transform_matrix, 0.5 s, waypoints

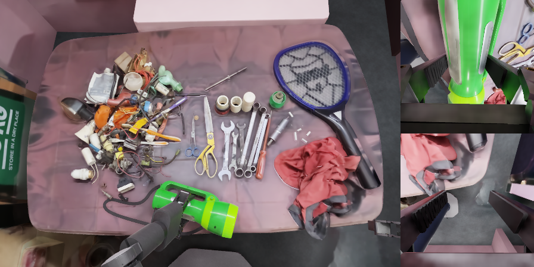R 463 -418 118, 0 0 -100, -1 -100 0, 74. L 469 74 34, 25 -22 -94, 94 -17 29, 61. Camera 493 -10 806, 25 8 -97, 7 -100 -7
right matrix: 1.000 -0.010 0.002 0.463 -0.010 -1.000 0.005 -0.418 0.002 -0.005 -1.000 0.118; gripper: 0.074
left matrix: 0.225 0.943 0.246 0.469 0.960 -0.172 -0.220 0.074 -0.165 0.286 -0.944 0.034; gripper: 0.061

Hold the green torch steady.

right matrix: 0.991 0.131 -0.026 0.468 0.132 -0.990 0.055 -0.406 -0.018 -0.058 -0.998 0.123
left matrix: 0.268 0.930 0.250 0.471 0.949 -0.211 -0.232 0.073 -0.164 0.300 -0.940 0.086; gripper: 0.021
